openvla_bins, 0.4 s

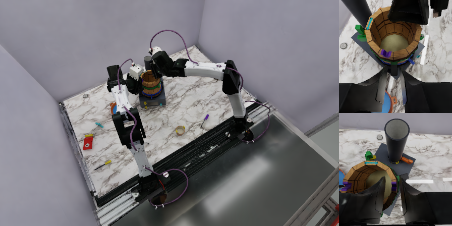R -83 -249 1021, -49 -36 79, 81 -52 27, 32. L -167 -153 992, 55 -31 78, 77 54 -34, 28. Camera 940, 0 -53 -85

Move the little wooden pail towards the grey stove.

133 132 119 128 128 128 99 123 131 121 128 128 128 88
